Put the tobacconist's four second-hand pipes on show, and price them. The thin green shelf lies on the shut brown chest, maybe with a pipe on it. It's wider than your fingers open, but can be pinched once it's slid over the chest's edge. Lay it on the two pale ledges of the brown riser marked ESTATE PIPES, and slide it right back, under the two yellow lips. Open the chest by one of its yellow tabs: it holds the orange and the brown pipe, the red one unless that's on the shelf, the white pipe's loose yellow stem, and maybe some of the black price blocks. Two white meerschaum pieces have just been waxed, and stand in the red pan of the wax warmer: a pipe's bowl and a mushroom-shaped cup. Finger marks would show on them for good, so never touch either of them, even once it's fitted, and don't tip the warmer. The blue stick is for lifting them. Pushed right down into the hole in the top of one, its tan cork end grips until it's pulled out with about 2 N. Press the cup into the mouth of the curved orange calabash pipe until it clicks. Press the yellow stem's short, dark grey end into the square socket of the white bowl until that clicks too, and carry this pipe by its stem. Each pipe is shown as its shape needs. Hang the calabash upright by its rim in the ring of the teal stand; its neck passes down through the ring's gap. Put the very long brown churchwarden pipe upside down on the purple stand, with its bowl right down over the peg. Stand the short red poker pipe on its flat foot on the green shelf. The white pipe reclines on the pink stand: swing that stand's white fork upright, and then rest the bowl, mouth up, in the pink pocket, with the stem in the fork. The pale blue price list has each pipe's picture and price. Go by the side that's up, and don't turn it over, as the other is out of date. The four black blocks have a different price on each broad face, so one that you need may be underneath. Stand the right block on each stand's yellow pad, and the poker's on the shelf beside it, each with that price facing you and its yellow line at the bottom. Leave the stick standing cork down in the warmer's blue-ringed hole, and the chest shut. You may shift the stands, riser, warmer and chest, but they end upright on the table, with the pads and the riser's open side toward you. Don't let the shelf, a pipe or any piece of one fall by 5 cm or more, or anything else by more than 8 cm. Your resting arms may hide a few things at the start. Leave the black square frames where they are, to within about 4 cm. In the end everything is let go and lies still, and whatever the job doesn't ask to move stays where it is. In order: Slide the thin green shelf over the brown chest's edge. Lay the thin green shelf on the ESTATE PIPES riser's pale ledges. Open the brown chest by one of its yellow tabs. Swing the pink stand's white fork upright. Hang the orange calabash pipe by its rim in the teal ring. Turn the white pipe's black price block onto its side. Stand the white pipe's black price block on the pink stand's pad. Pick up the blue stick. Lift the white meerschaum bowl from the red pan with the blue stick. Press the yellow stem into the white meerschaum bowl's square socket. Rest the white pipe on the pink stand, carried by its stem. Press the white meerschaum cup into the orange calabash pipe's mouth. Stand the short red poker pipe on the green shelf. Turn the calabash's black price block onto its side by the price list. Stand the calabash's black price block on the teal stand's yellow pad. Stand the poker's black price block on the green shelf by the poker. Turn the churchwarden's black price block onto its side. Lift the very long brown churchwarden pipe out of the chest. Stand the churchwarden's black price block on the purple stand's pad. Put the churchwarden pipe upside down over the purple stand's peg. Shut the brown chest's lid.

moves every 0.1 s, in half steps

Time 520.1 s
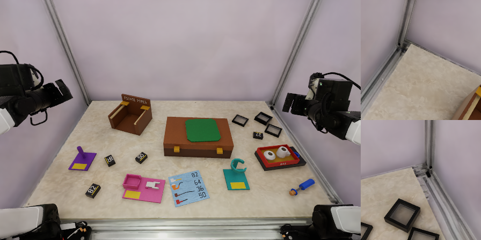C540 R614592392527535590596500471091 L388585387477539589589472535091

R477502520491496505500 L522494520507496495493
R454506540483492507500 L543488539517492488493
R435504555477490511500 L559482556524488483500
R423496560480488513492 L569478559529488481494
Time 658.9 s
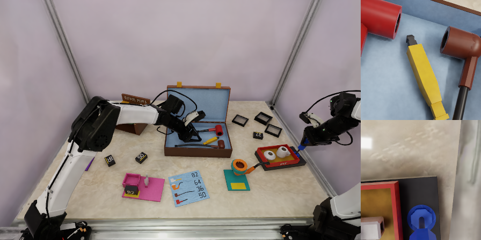C540 R628632375494594534599502513020 L522643390581559501517478404042

L505472498503490499500
L502470501504492500500
L502470501504494500500
L500470500504494500500
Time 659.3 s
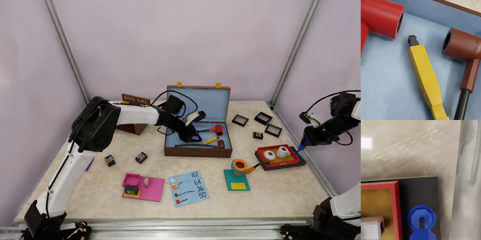C540 R628632375494594534599502513020 L522643390581559503520477405042

L501470498505496498500
L503472499505498498500
L504476500505498498500
L504488502
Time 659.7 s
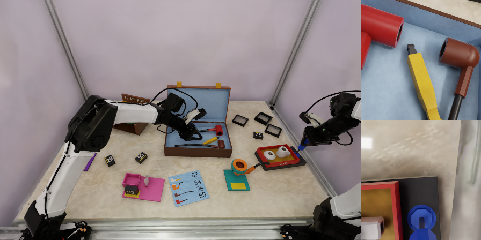C540 R628632375494594534599502513020 L523639390581559505521479405042

hold
L499506502
L497506501
L497506501
L498506499
L498506499
L498506499
L498506499
L498506499
L498506499
R495480491495500502490 L517514502500502500500
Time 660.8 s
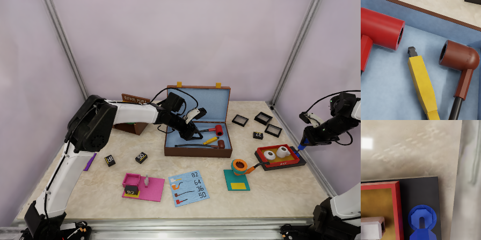C540 R628631375494594534599502513021 L523639390581559506522480404042

R492458480489502504490 L535522506501502498500
R490430479487508503490 L544528506
R488418474487516503490 L547534505
R485428463484520501490 L538542501
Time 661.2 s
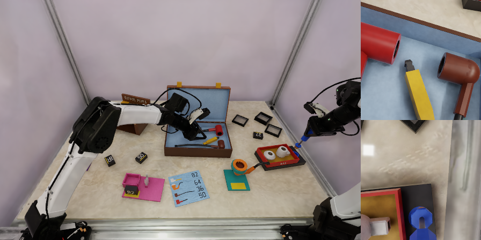C540 R628622378494593537599502511021 L527639391582557506520481404042

R461438456482526500490 L530538503
R446442456484532497490 L527532509
R437438460486538493490 L525528512
R461452461487536491490 L522526511
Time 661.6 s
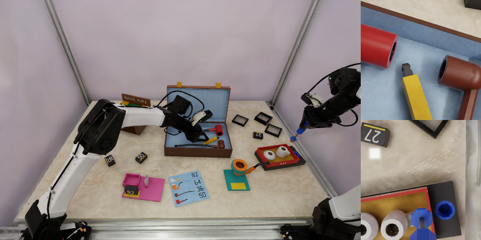C540 R619612378494593536600505504021 L530642390582558505520480404042

R462464459491538491490 L523530507
R462478455494538490490 L524532505
R454480453495536488490 L527532504
R470486456496528489490 L522528504
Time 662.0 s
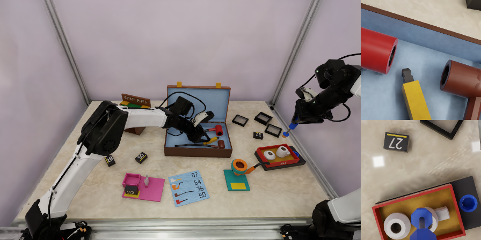C540 R607604377497592539599507493021 L532643391582558505520480404042

R501516458492524489490 L521528503
R523538462490520488490 L517526506
R524552465488514488490 L517526506
R523548471491510487490 L517526506
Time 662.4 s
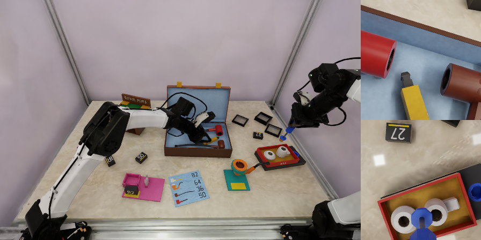C540 R605607375498593537599507487021 L533644391582557505520480404042

R521534479495508487490 L518528504
R522526482498508486490 L516526503
R521524479498508486490 L516526503
R521526479497508487490 L514526503
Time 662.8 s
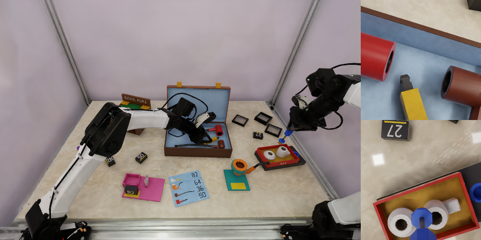C540 R606612375498593536599507487021 L534645391582557506520480404042

R520520477495506487490 L511526501
R521514479495506487490 L505528498496500503500
R521510479495506487490 L505528498
R520510478495506487490 L505530498
R520510478495506487490 L505530498
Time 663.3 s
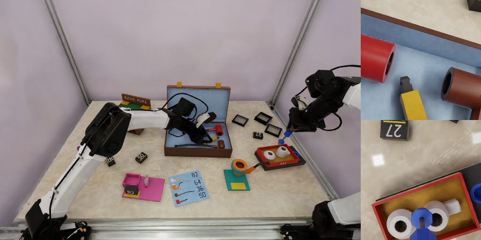C540 R606612375499593537599507486021 L534645391582557506520480404042

R520510477495506487490 L505530498
R519510480496506489490 L505530498
R514506485497504492490 L505530498
R509504491496504494490 L505526498
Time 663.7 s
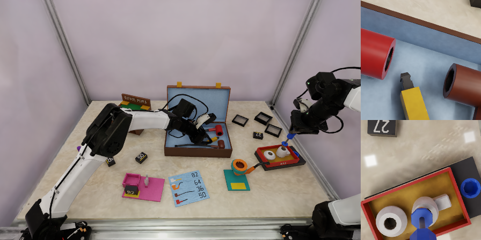C540 R608613373504593536599502484021 L534647391581558505520480404042

R504504496 L505516498
R502504496 L504504500
R498504495
R497504496
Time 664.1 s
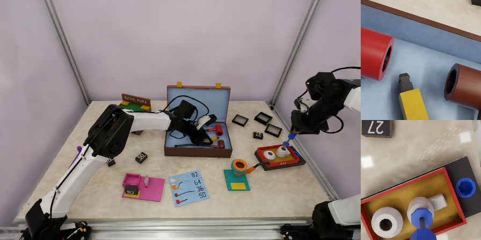C540 R608613372506593536599501483021 L535648391581558505520479404042

R497504496
R497502496
hold
hold
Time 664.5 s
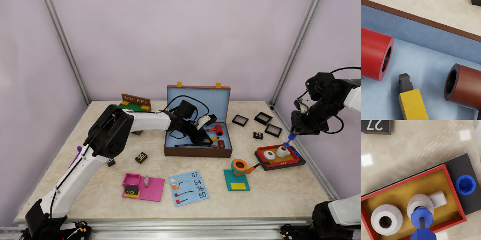C540 R608614372505594535599500483021 L535648391581558505520479404042

hold
hold
hold
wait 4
L498502499500498500460
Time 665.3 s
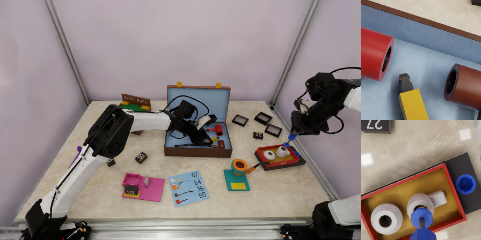C540 R608614372505594534599500483021 L535648391581558505520479404033

L498502499500498500460
L498500499500500500475
L499500497500500500486
L499500497500500500486
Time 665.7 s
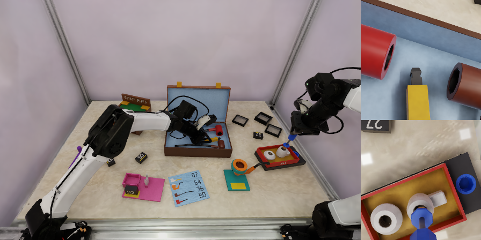C540 R608614372505594534599500483021 L535648391581558505521479404014

L499500497500500500486
hold
hold
hold
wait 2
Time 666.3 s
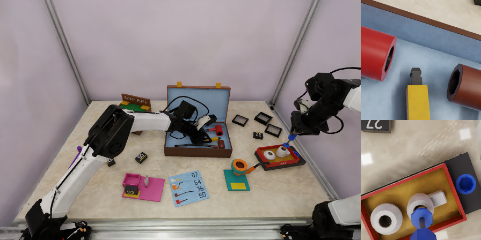C540 R608614372505594534599500483021 L535648391581558506521480404014

L497500496
L497500496
L497500496
L497500496
L497500496
L497500496
L497500496
L497500496
R499502502 L497500496
R497504501500498500490 L497500496
R496508503 L497500496
R498512504497498501490
R498516504496498500490
R500518504494498499490
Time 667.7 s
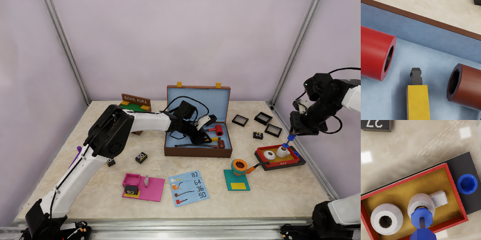C540 R608615372505594533599500483021 L535648391581558506521480404014

R501516503
R501514503496498500490
R499508502
R499508502
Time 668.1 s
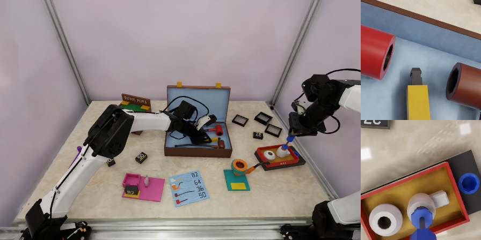C540 R608616372505595531599500484021 L535648391581558506521480404014

R500506500
R500506500
R500506500
R500506500
R500506500
R500506500
R500506500
hold
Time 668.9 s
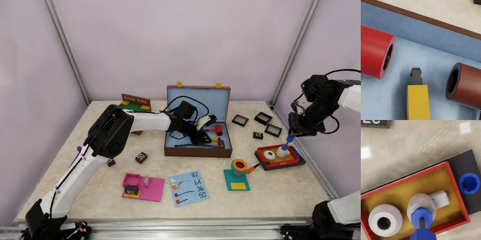C540 R608617372505595530599500484020 L535648391581558506521480404014

hold
hold
R500504500
R500506500
R500510500496500500490
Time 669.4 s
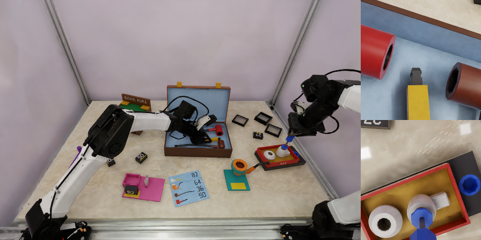C540 R608617373505595531599500484020 L535648391581558506521480404014

R500514500
R499516502493500501490
R499516502493500501490
R499514497491500500490
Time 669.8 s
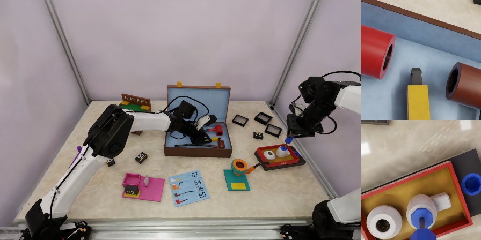C540 R608619373505596528599500484020 L535648391581558506521480404014

R499514493491502500490
R501516489489502499490
R500520487488502501490
R500520487488502501490
R500520487488502501490
R500520487488502501490
R500520487488500501490
R500520487488500501490
R500518487488502501490
R500518487488502501490
R500518487488502501490
R500520487488502501490
R500520487488500501490
R500518487488500501490
R500518487488502501490
R500518487488502501490
R501502485496502500490 L495476493498504504490
R501484485503502499490 L489454486496506507490
R499460479504500500490 L481440471502520514490
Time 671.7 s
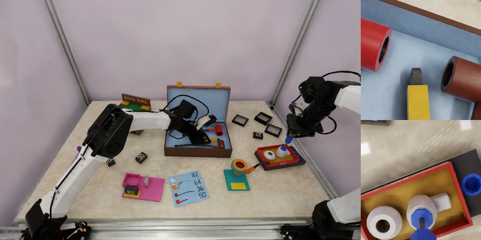C540 R608619373505596528599500484020 L533648389579562503522477405014

R499438475507500499490 L479430461510534516490
R481416480507486499490 L480430454519546512490
R461396489507474499490 L484430452521554506490
R462410497509474500490 L494436463521544499490
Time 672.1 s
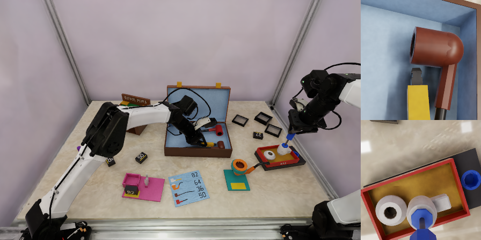C540 R606613372504596529599499488020 L528646383570570492511478403014

R447432494504466500490 L494436463521548495490
R439458488498460499490 L490438457519550494490
R422460486497450496490 L483438445517558493490
R413456491499446497490 L473446424509564495490
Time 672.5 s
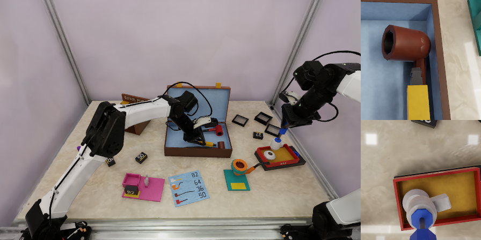C540 R595605372498595530599499511020 L525641378566574483489487401014

R415456487498446499490 L468458415504566496490
R418458482498446499490 L469458418507566490490
R419460474498446499490 L465470403498570490490
R420462467500446500490 L467480408499568488490
